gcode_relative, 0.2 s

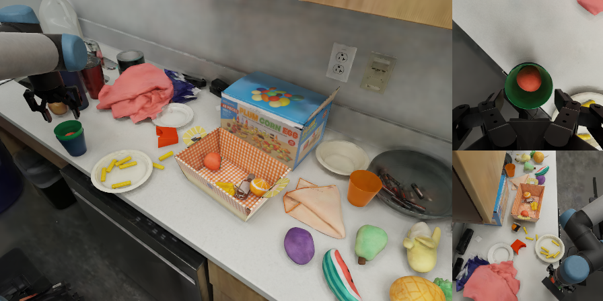R 418 411 141, 0 0 -100, 74 -68 0, 68. Camera 105 -404 672, 60 43 -68, 58 -82 0

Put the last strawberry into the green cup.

G91 G1 X4.7 Y-5.1 Z0.2 A0.0 B0.0 C0.2 S68.3
